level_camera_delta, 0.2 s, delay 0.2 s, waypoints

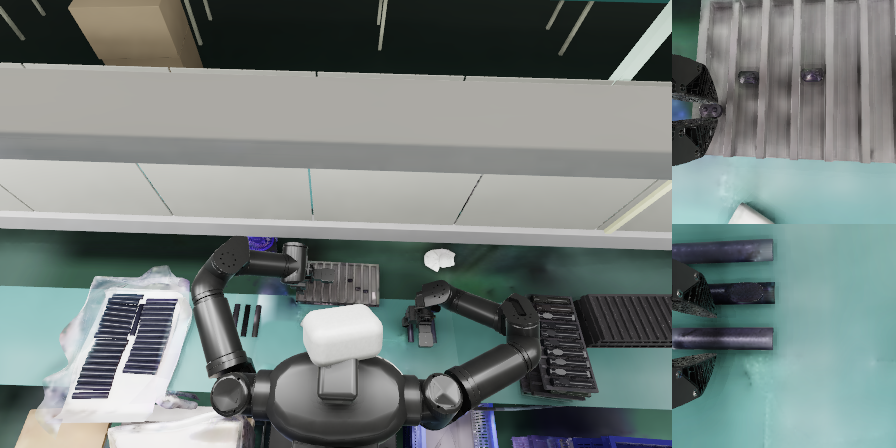R 316 1409 387, 0 100 -1, -100 0 4, 33. L -123 1360 526, 0 99 11, -6 11 -99, 12. Camera 1436, 1 85 52, 100 -1 0

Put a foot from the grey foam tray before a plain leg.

R499484502501501500501 L499486501500499500488
